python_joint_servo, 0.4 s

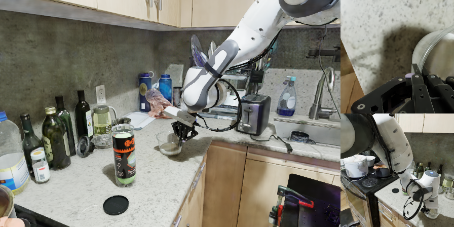R joints -25 33 9 -116 -3 159 77, 624 -166 59, 19 2 -98, 98 -6 19, 5. Camera 211 573 483, 51 -80 -32, -84 -54 1
arm.servo_j([-0.429, 0.571, 0.149, -2.018, -0.053, 2.776, 1.343])
arm.gripper.move(0.005)

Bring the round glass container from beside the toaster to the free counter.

arm.servo_j([-0.417, 0.573, 0.135, -2.034, -0.064, 2.795, 1.353])
arm.gripper.move(0.000)
